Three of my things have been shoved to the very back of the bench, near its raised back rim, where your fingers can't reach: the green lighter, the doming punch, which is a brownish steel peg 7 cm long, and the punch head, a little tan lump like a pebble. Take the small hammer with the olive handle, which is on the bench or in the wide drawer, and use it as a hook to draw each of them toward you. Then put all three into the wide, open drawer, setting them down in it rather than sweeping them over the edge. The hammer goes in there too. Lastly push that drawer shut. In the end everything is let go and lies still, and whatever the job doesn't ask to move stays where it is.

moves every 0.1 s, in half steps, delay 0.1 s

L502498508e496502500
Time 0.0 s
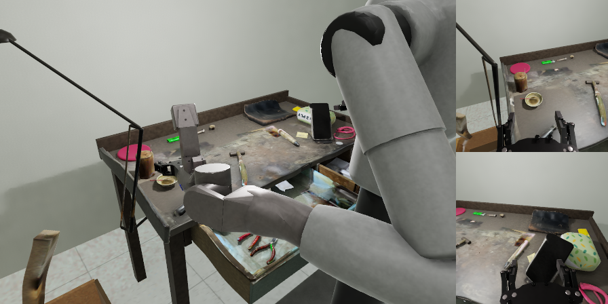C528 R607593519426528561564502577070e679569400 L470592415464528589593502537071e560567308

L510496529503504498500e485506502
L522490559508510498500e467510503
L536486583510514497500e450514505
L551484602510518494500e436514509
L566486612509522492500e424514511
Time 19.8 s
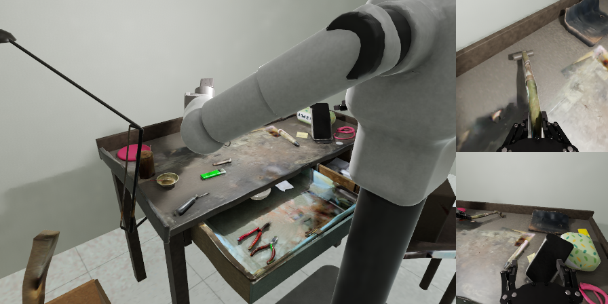C528 R607593519426528561564502577070e679569400 L488617514508567574600493495022e494554386

L468500557
L475496542497500502490
L487496521
L493494508
L497496502
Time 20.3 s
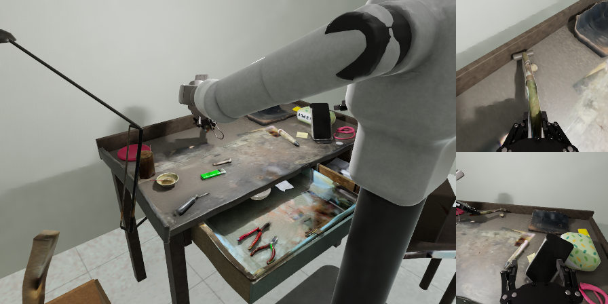C528 R607593519426528561564502577070e679569400 L483618525509569572600493495022e502548403

hold
hold
L501496502
hold
hold
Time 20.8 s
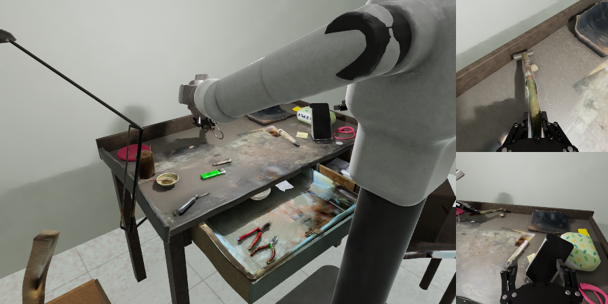C528 R607593519426528561564502577070e679569400 L483617525509569572600493495022e502548403

hold
hold
L497518499
L497538499
L501544493
L505538488
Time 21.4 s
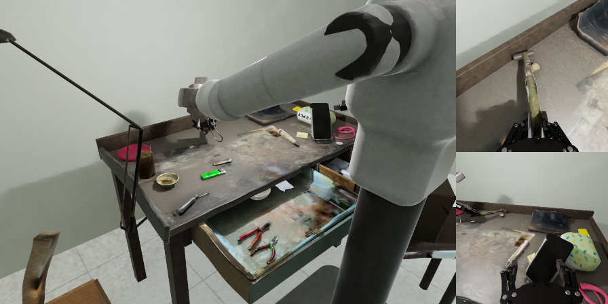C528 R607593519426528561564502577070e679569400 L482621525508568573600494494022e503549404

L507522480
L510510473
L513504463499508498490
L516502454501516497490
L518504442500522500490
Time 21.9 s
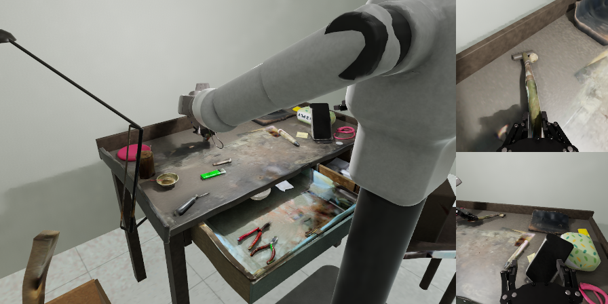C528 R607593519426528561564502577070e679569400 L484624519511568572599494491022e500552397

L519506432498524501490
L527506430500518500490
L532506431500514500490
L543506434499508498490
L545504438
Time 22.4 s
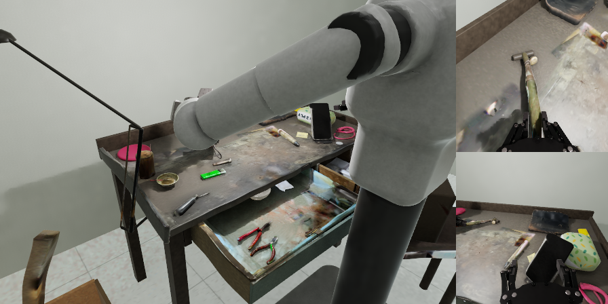C528 R607593519426528561564502577070e679569400 L489624503521569570597495475022e490553381

L551504439
L549502440
L551502439
L549502440
L546504444
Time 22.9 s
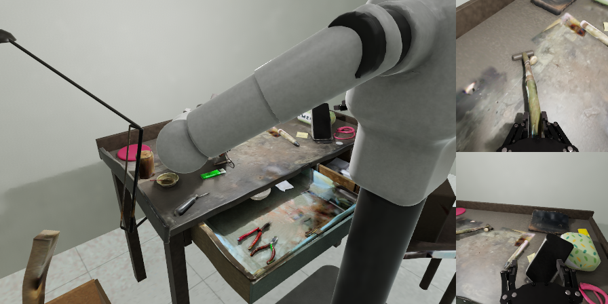C528 R607593519426528561564502577070e679569400 L500625488522569569597495475022e487554365

L542502449
L531502462
L524502473
L513502486
L506502494
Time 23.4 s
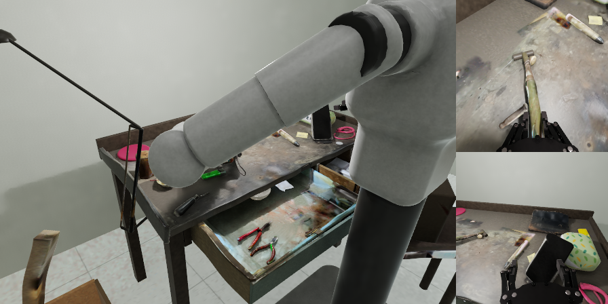C528 R607593519426528561564502577070e679569400 L508625479522569569597494475022e487554356

hold
hold
L488490507506504499490
L476480514513506499490
L478454498513514502490
L496434477510522501490
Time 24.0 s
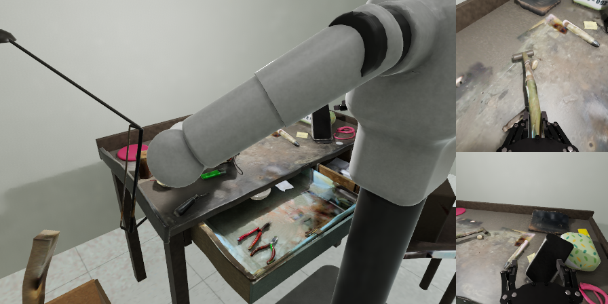C528 R607593519426528561564502577070e679569400 L506622480526565572595495470022e486553354

L537454444505526502490
L573486417501528502490
L597506399499530498490
L596508397499528498490
L596508397497528499490
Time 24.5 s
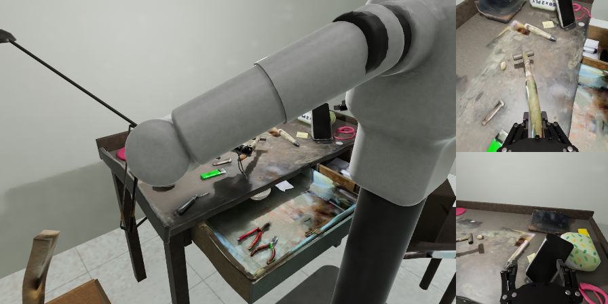C528 R607593519426528561564502577070e679569400 L520615463542562566585498448022e483545342

L596506397499530498490
L596506397499530498490
L596508397497528499490
L597510399499528498490
L595514400498530497490
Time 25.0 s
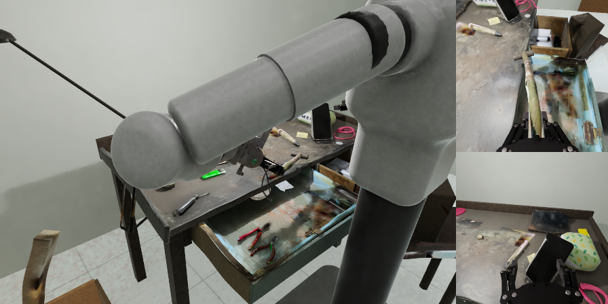C528 R607593519426528561564502577070e679569400 L543616438557563553569498428022e484540332

L571544423500524496490
L548568450502520496490
L522590474500514496490
L508596493500510496490e519562526
L498598501502508496490e523564528
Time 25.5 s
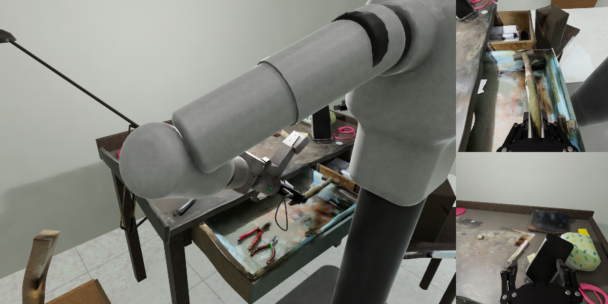C528 R607593519426528561564502577070e679569400 L556631424568560542554498416022e486544332

L499594503502508496490
L498578501
L500560500499502498490
L502544499
L502538496
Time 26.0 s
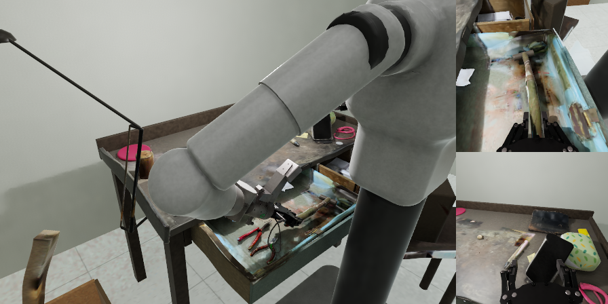C528 R607593519426528561564502577070e679569400 L555649425571558540550499413022e491556339

L504520495
L503508498
L503500498
hold
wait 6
L500500500500500500520
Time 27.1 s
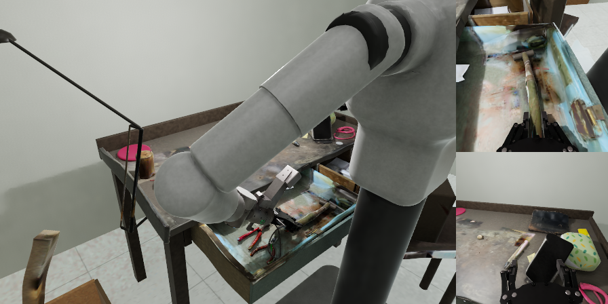C528 R607593519426528561564502577070e679569400 L555653425571558540550498413022e492558340

L500500500500500500520
L500502500500500500517
hold
hold
hold
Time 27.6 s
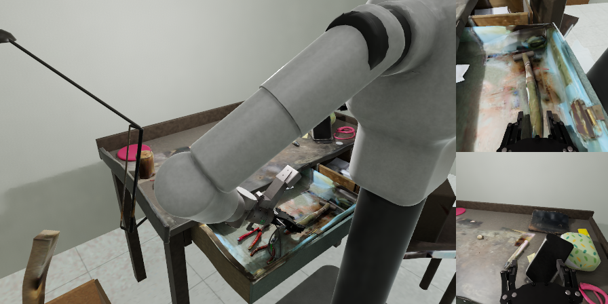C528 R607593519426528561564502577070e679569400 L555653425571558540550498413041e492557340

hold
L496474498
L495446496
L490410494
L487388494
L466384505500500504500
L449390520499502510500
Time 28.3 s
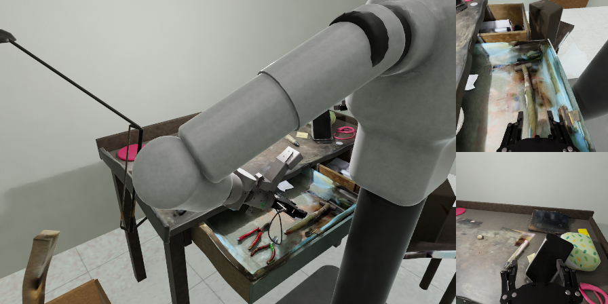C528 R607593519426528561564502577070e679569400 L554635422571559539550497413041e487548334

L416426547495500519500
L395458566490500524500
L383476578490500527500
L383482582491500528500
L382484580491500528500
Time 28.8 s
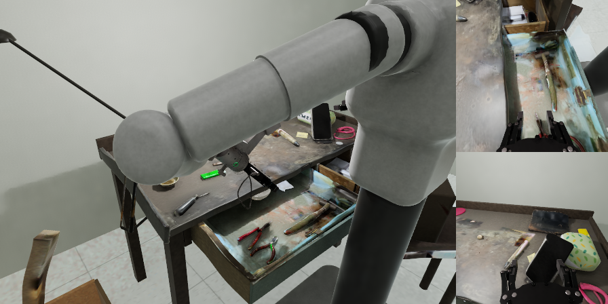C528 R607593519426528561564502577070e679569400 L531623434560574531549497413041e483540338

L382484580490500527500
L381484581490498527500
L383482582490498527500
L393484575489498525500
L399486569490500522500
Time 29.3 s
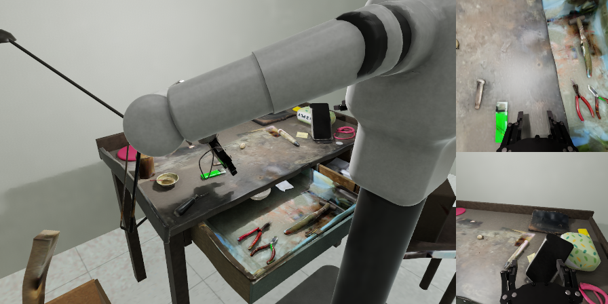C528 R607593519426528561564502577070e679569400 L502621452540589522549499413041e480541356

L424490552491500517500
L446490538495498512500
L474494519497500506500
L490496506e497486511
Le497488502
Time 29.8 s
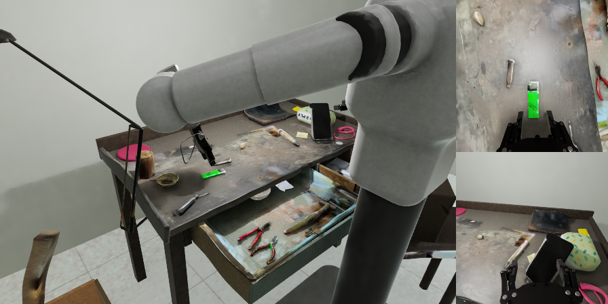C528 R607593519426528561564502577070e679569400 L488620461530594516549500413041e480538370

L498496501
L498496501
hold
hold
hold
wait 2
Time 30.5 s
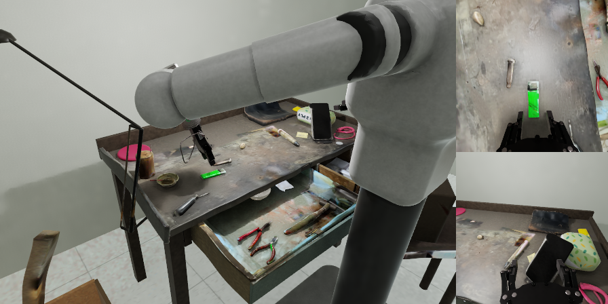C528 R607593519426528561564502577070e679569400 L488619461530594516549500413041e480537371

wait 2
L507518505
L514534508500502500500
L519548505
L516550505500504500500
L510544501e505504518
L506540499e504500516
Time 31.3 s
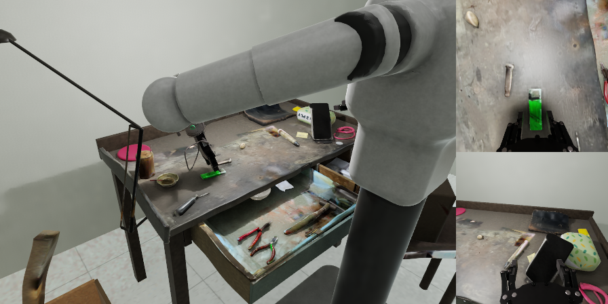C528 R607593519426528561564502577070e679569400 L491627463530594517548500412041e481540374

L499532498
L502526499
L503518498
L503510498
L502504499
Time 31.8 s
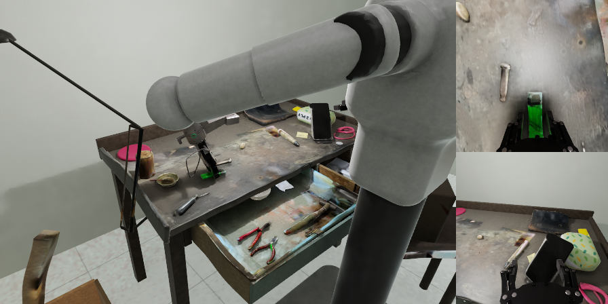C528 R607593519426528561564502577070e679569400 L491633463530594517548500412041e482541376

L502504499
L502504499
L502504499
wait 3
L500500500500500500460
L500500500500500500460
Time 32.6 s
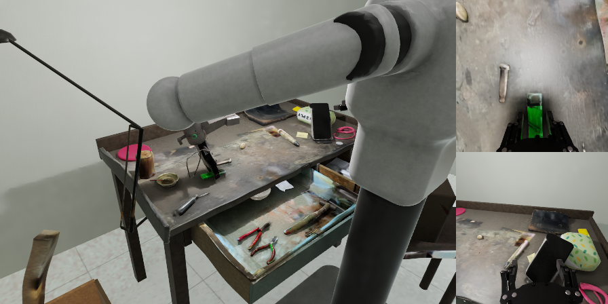C528 R607593519426528561564502577070e679569400 L491633463530594516547500412034e482541376

L500500500500500500472
L500500500500500500476
L500500500500500500476
L500500500500500500476
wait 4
L500472500
L500444500
L519420501
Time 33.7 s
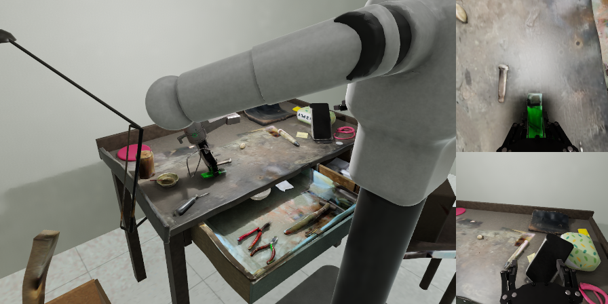C528 R607593519426528561564502577070e679569400 L492631463530594516547499412025e482540375

L541412500502496499490
L587442495502492499490
L617474491502490499490e496496484
L640496483501492497490e502512495
L638504479500492500490
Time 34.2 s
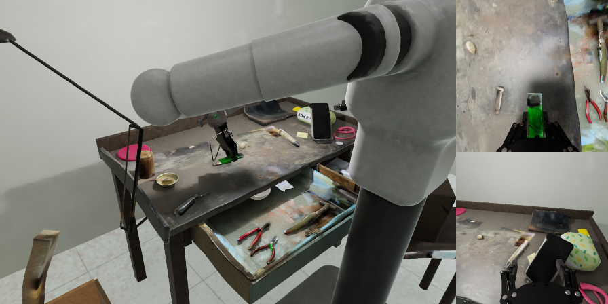C528 R607593519426528561564502577070e679569400 L510618462529594519554500416025e480537371

L640504480499490498490
L644500483499490498490
L642500484501490497490
L644500483500492496490
L641506482500492496490
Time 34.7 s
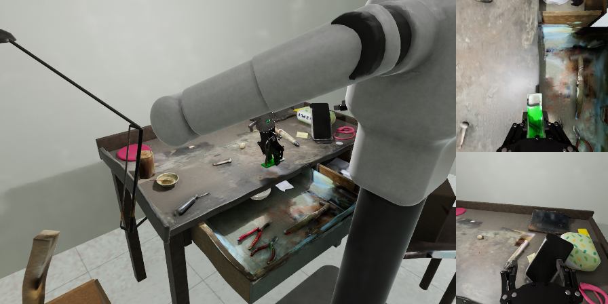C528 R607593519426528561564502577070e679569400 L543619458525594522563501422025e485547375

L640512483500490496490
L600544485499492503490e530508561
L578572488498494505490e539528545
L543590491
L511596496
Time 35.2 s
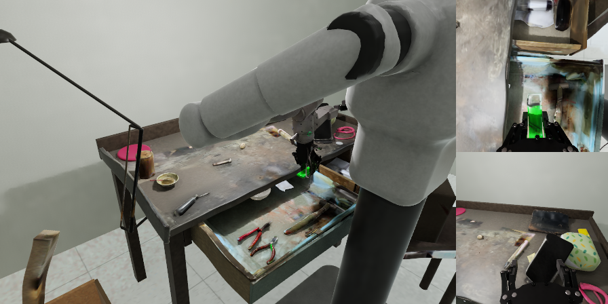C528 R607593519426528561564502577070e679569400 L568629456525594524569501427025e494554386

L495598498
L496596498
L496576498e512502516
L495558496e509500516
L494542501
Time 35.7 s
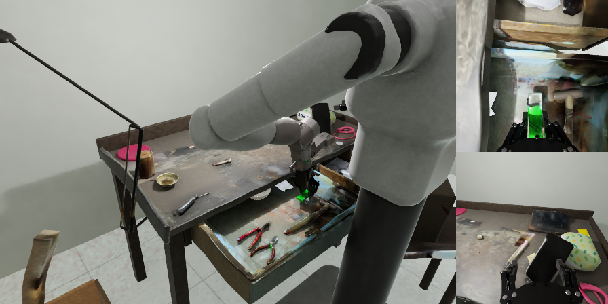C528 R607593519426528561564502577070e679569400 L569651456525594523569500427025e498558389

L497534499
L501518497
L501506497
hold
hold
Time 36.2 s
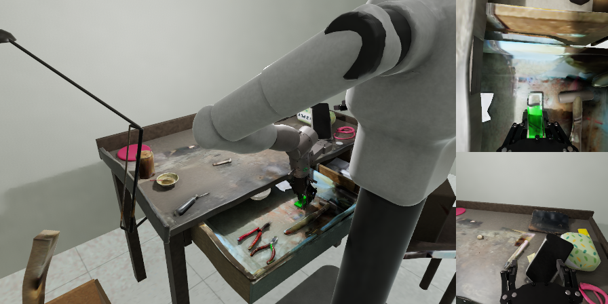C528 R607593519426528561564502577070e679569400 L568656456524594523569500427025e500559390

L502500499499500498514
L502500499500500500511
L498500501500500500508
hold
hold
hold
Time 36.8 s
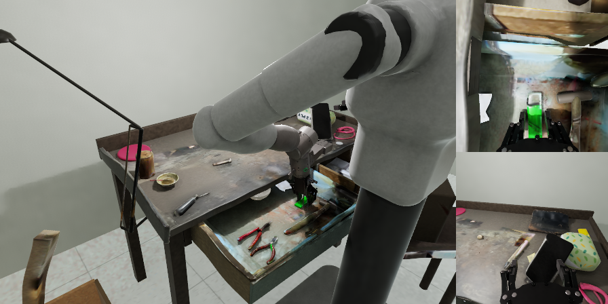C528 R607593519426528561564502577070e679569400 L568656456525594523569500427034e500558390

L499472498
L498444497
L499406498
L498384497
L481376506503504498500
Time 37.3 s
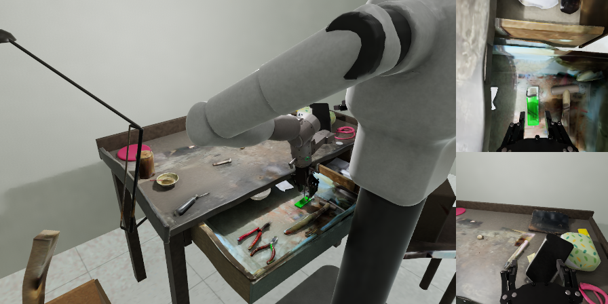C528 R607593519426528561564502577070e679569400 L568643454524594522569499427034e495554389

L461380513503506498500e449414504
L417420531503510501500e445382508
L383456545504516502500
L356482550501514506500
L357488551501514506500
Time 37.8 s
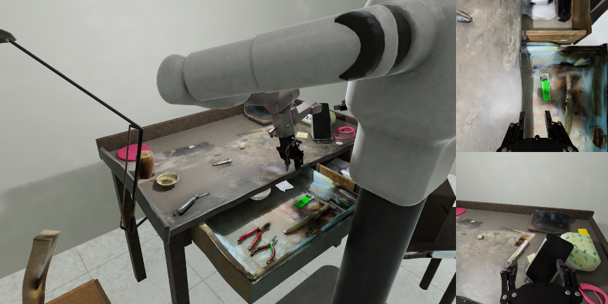C528 R607593519426528561564502577070e679569400 L552623460529593520561498420034e485533388

L358490550500514504500
L358490550501512502500
L358492550501512502500
L360492549500512504500
L371492548500512504500
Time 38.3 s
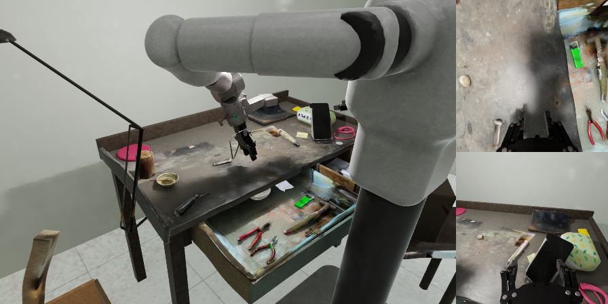C528 R607593519426528561564502577070e679569400 L519621472531594516548499412034e483521390

L379492546501512502500
L407496534501508502500
L432500522499504503500
L471502510
L489502504
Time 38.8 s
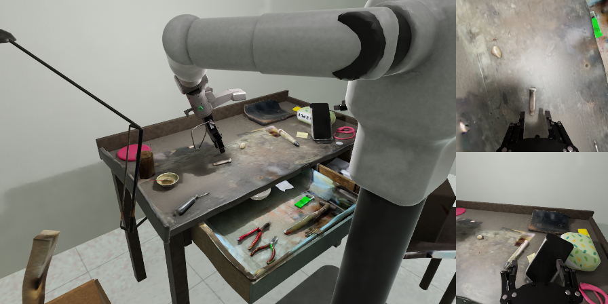C528 R607593519426528561564502577070e679569400 L496619480531594514540500408034e487521397

hold
L501502497
L502504496
L502504496
L502502499
hold
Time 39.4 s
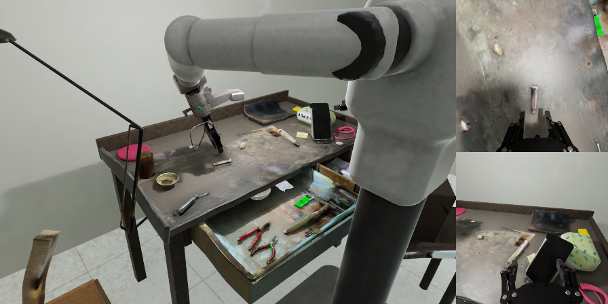C528 R607593519426528561564502577070e679569400 L495619481531594514540500408034e488522398

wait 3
L508518502500502500500
L515534506500504500500
L517544506500504500500
L513544506500504500500
L507542505
